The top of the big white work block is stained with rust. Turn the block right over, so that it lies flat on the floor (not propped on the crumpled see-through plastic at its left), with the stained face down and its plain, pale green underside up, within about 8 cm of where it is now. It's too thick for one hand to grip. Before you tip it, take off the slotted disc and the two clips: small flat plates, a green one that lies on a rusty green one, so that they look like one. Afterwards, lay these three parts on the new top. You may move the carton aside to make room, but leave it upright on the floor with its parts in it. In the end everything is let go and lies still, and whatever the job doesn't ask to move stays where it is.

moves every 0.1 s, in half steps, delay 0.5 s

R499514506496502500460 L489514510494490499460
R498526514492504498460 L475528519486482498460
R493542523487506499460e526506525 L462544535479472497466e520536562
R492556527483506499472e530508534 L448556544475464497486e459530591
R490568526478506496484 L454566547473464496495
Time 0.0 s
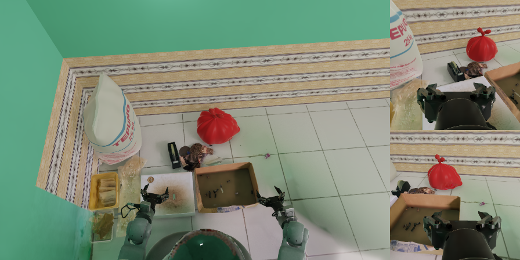C563 R590824336483558580598500521097e571774192 L452823339513559580598501482097e429770191

R492574527478508496493 L454570542472466498500
R492566523479508497500 L462572535470466499500e462512619
R492560516481508498500e415532568 L467570529470464499500e496514613
R492540512487506499500e384530569 L476554522478472499500
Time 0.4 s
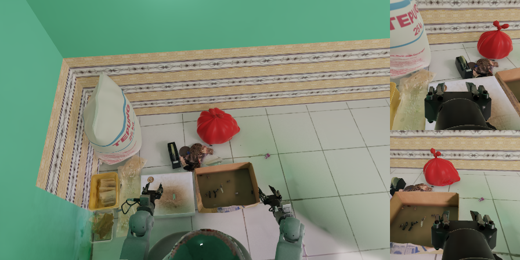C563 R590833339487565575599501516047e572776197 L444831346500569572600497503054e429774202

R485530508492508507500 L488542512483480499500
R495516502496504505500 L495524502489490499500e508504530
R499504502 L495506502e491498514
L496504498
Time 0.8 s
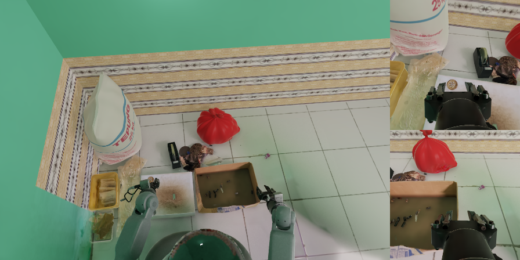C563 R591846343494577564599497512041e569780207 L435844353484583554595498531053e421777223

L501504498
hold
hold
hold
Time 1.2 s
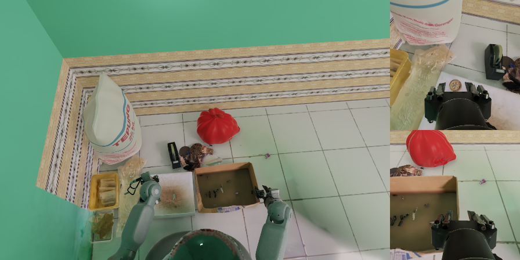C563 R589849344494579561600500509041e557783215 L434849355480586546592500539053e423779233

hold
R500506500 L500506500
R500512500 L501510498
R500514500 L502512496e467488509
R502508501 L501508498e456484515
R499508502e524498491 L498508499
R501512503e529498489 L504510497
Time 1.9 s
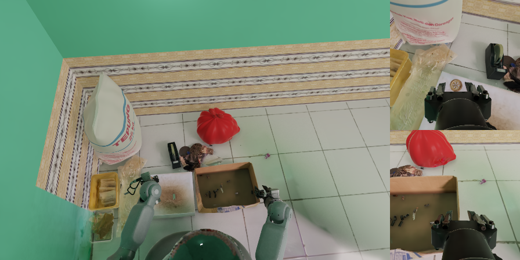C563 R589850344494579561600501509041e557783215 L434850355480587546592500539053e421778234

R503520495 L504514497e470486512
R500512496 L504510497e461482517
R499510497 L496504498
R498514499e525496490 L501504498
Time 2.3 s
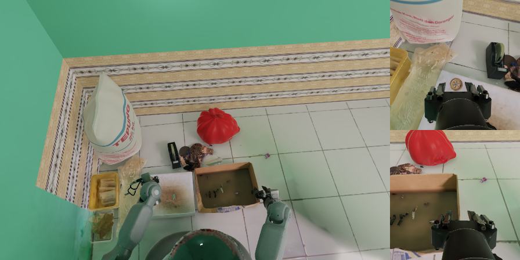C563 R589851345494578562600501508041e558783215 L434852355480586546592500539053e416776235

R498518499499500497500e531496490 L500506500e474486514
R503514495 L500504500e467482518
R500512496 L497502501
R500514496 L503504499
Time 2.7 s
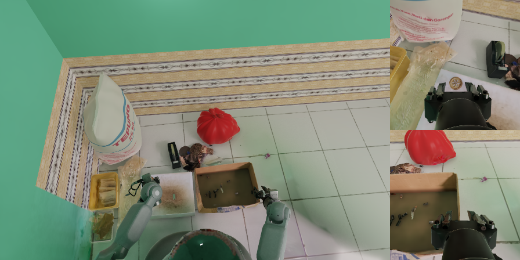C563 R589854345494579561600501509041e561783215 L434854354480587546592500539053e412774238

R499516497e523496493 L500506500
R498510499e530496492 Le478486514
R503506495 L501506498e475484515
R503504495 L502510496
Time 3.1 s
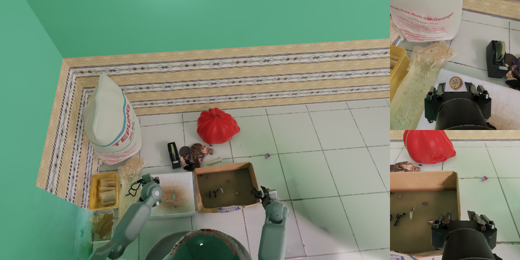C563 R589856345495579561600500509041e564782214 L434854354480587546592500539053e408772240

R500500500 L500500500
L500500500
hold
hold
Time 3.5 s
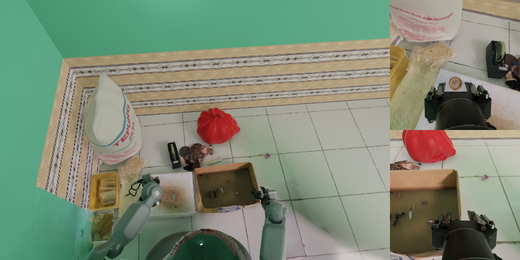C563 R588858345495579561600500509041e567782213 L434854355480586547592500539053e406771242

hold
R502500501500500500466 L500500500502500501478
R500500500500500500466 L500500500502500501478
R500500500500500500476 L503502499500500500485
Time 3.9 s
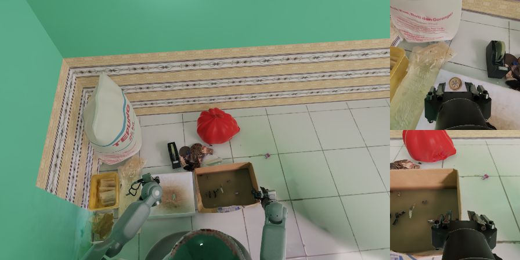C563 R588858345495579561600500509041e567782213 L434855355480586546592500539053e405770243

R501500498500500500494 L503502499500500500495
L503502499500500500495
L503502499500500500495
L503502499500500500505
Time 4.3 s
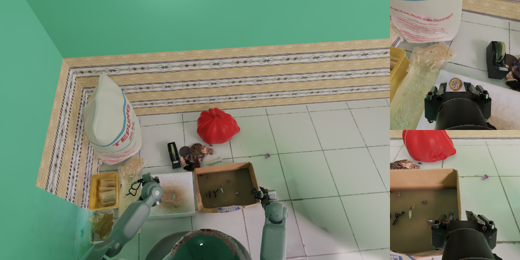C563 R588858345495579561600500509022e567782213 L434854355480586547592500539041e405770243

hold
R513500500 L506480496
R525500498 L509460495
R545500499 L540446494501506498500
